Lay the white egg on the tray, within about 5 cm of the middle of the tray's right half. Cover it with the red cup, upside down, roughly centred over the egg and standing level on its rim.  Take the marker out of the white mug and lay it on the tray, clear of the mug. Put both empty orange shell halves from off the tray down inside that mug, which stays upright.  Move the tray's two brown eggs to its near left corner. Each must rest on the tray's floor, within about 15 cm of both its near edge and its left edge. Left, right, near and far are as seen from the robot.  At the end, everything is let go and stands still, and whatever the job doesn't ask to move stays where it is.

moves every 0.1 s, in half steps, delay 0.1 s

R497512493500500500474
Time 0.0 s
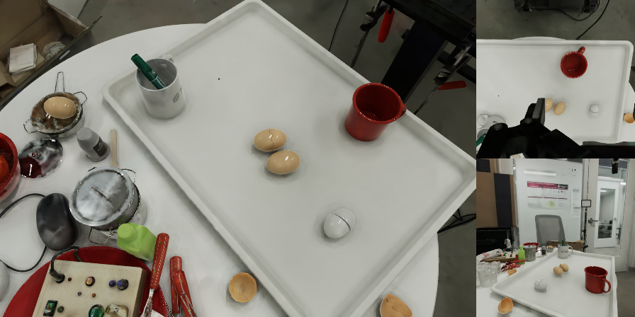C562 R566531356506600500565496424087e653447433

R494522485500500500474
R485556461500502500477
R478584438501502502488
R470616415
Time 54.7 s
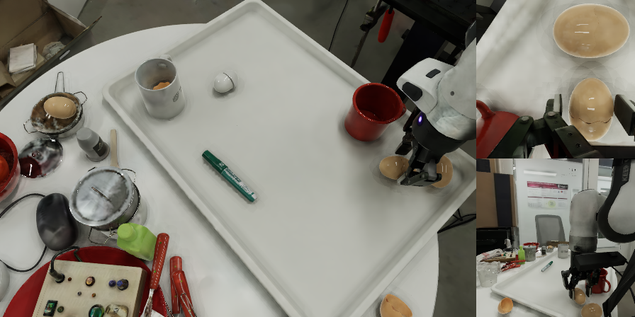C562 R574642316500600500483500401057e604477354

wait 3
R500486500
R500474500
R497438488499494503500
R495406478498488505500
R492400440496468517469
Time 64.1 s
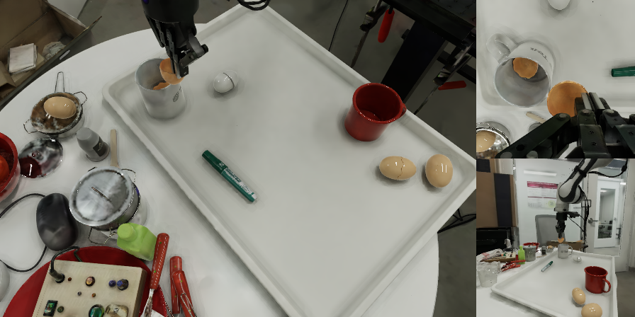C562 R471607349497600497564499423005e566481394

R429524557508496492495
R454536529507496495495
R476532506504496498495
R489520496504496500495
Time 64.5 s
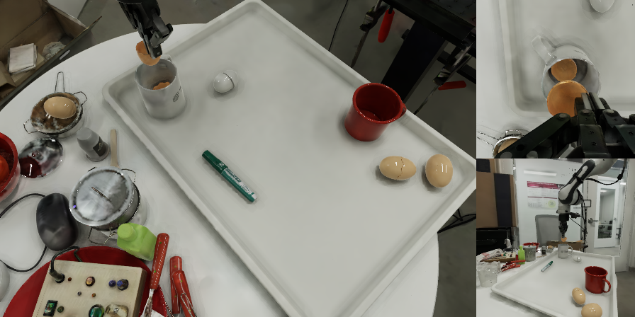C562 R463611357501600498564498423005e561488396

R494506496504496500495
R497494497505496502495
R497490499505496502495
R500492500505496502495
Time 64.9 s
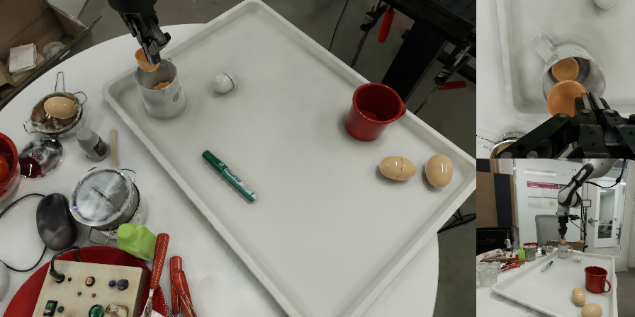C562 R462612356501600498564498423005e560491396

R501494502505496502495
R502496504
R502496506
R502496506
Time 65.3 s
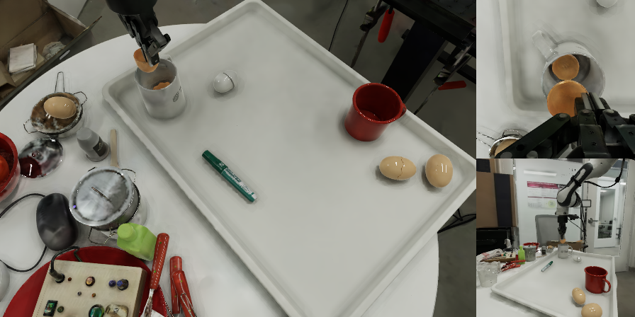C562 R462612356500600500565500424005e561491394

R502494506
R503494503
R503496501
R504498500
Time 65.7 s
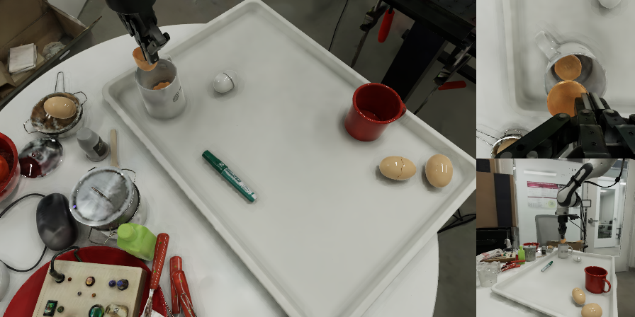C562 R461611356500600501565501424005e561491394

R506500499
R506500499
R506500499
R504500500
hold
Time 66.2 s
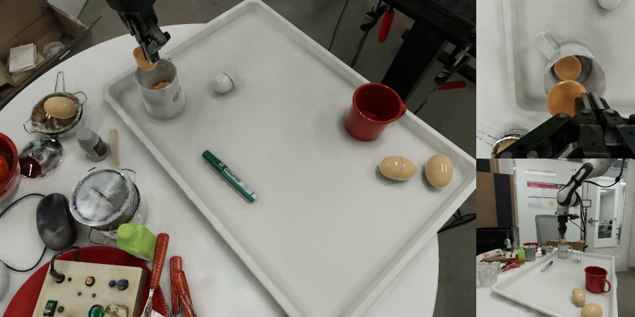C562 R462611357500600501565501424005e561490394

hold
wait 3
R499512498
R497522497
R497548497
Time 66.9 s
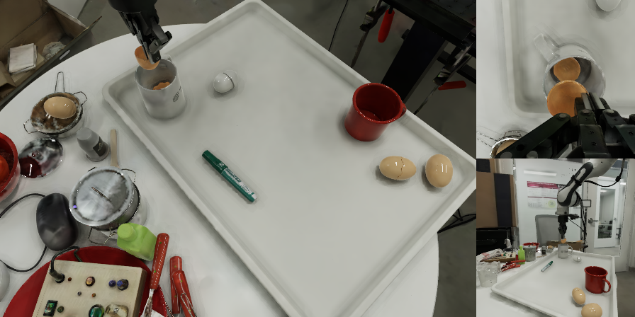C562 R463612357501600501565500424005e561490394

R494572496
R489588496
R484596494
R480582493
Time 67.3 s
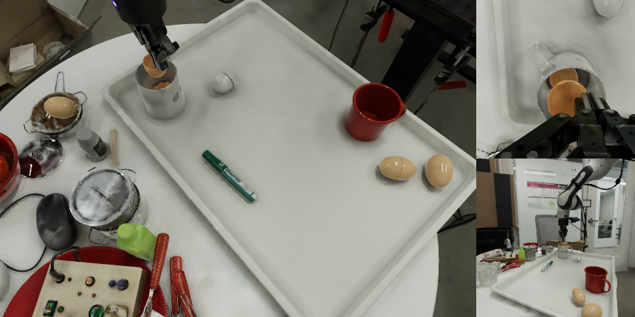C562 R465620357503600501565499424005e560493394

R473566494
R470542496
R470526496
R472518495498500505514
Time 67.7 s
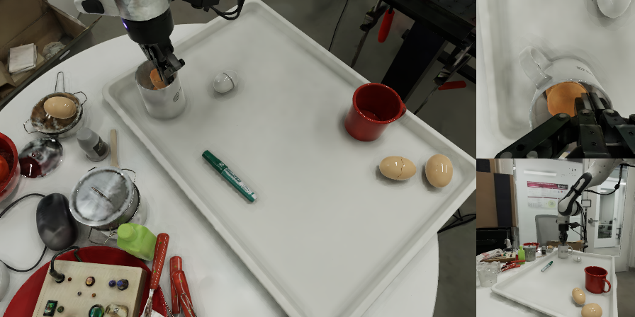C562 R465627357503600501565499424005e558498393

R472514495498500505507
R477514497500500504506
R484514498
R491510499
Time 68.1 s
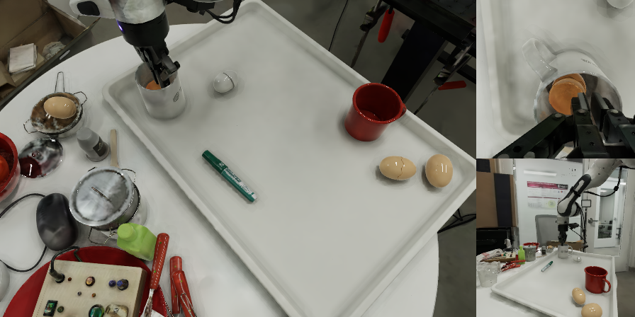C562 R462628356501600500565500424011e557500393

R497504499
hold
R502496499
R503494501
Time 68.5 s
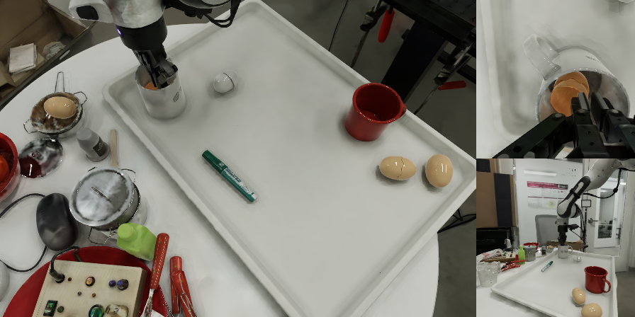C562 R462629356500600500565500424011e557502393

R505496502
R505496502
R505496502
R505496502
R505496502
R505496502
R505482502
R505468502
R506428504
R509394505
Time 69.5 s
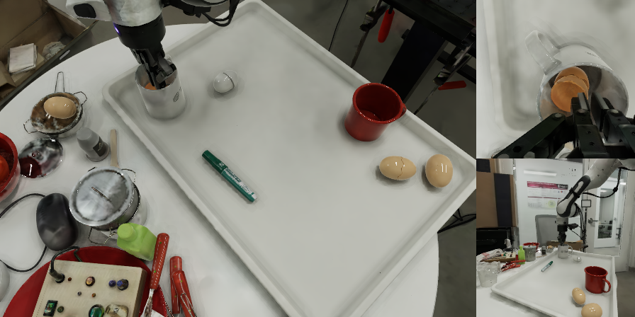C562 R460626356499600500565501424011e558499393

R539392505501512487540
R569404508501522476540
R615452505499542461540
R647494502498556451540
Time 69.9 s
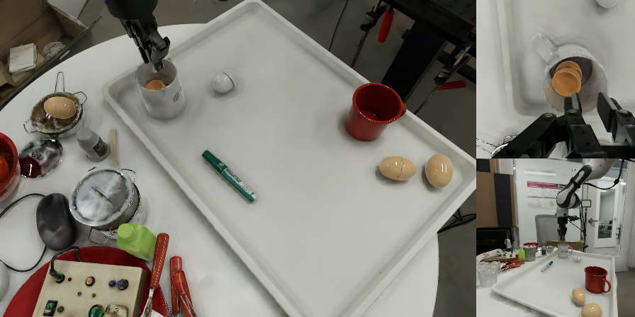C562 R465612357506600500559497419034e560492394

R668526502497568442540
R674538499498572440540
R673538502497574438534
R670532501497576438525
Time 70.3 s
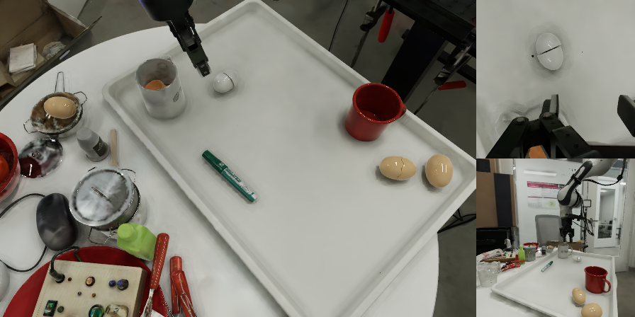C562 R489618357533594493526484405072e561488395

R669524499497576438515
R668520496497576438505
R669516493497576438500
R668514491497576438500
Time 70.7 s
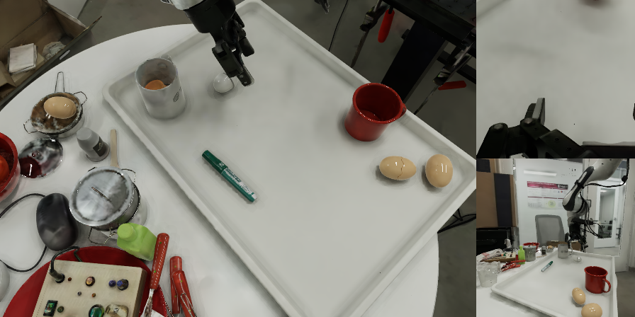C562 R512625358554581476484482403087e561488400

R668514491497576438500
R668512491497576438500
R658514482498568444500
R646518475498560451500
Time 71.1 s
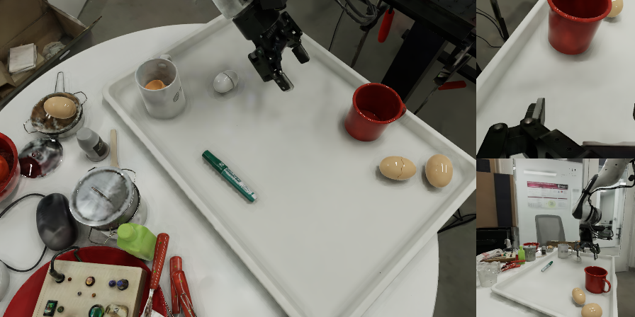C562 R537630358563562453446491416087e560488405

R605518466498542466500
R570518461500526480500
R534510463502516490500
R511504469502510495500
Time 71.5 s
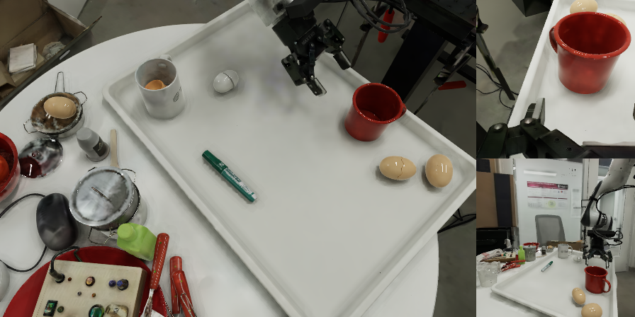C562 R551633356563554443433499425087e559489408

R501498476500508496500
R497498482501506497500
R496498485499506498500
R496498485499506498500
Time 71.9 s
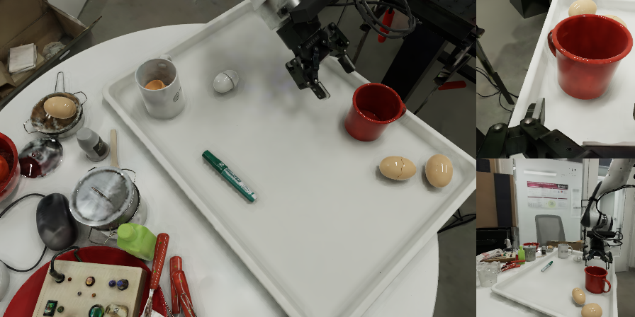C562 R552633355562554443433500426087e559489408

R498498486499506498500
R498498490
R500500496
hold
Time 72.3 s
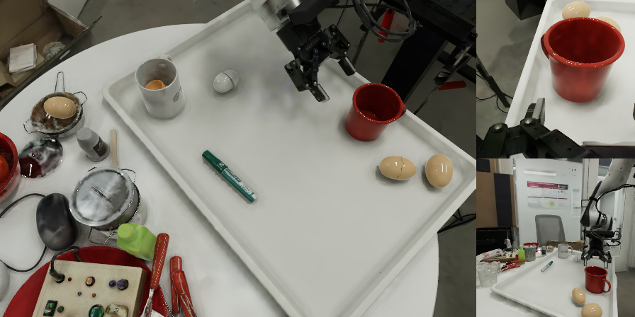C562 R551633353561553442431500428087e559489409

hold
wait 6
R511504491
R525508483
R542512467
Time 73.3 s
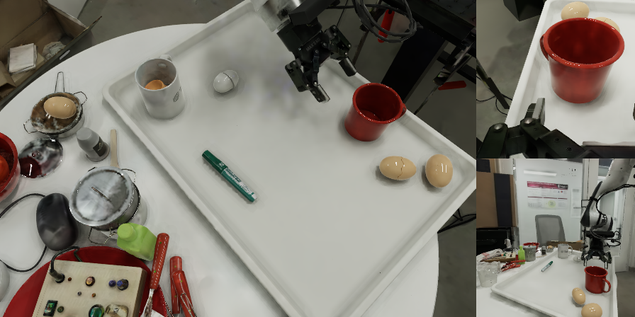C562 R552633352561553441430500428087e559489409

R556516454
R555514457
R549512462
R541510469
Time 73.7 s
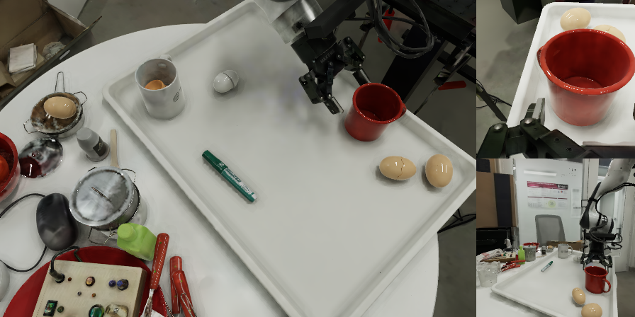C562 R560635345561552441430501429087e559489407

R534508472
R528506479
R523506483
R516506491
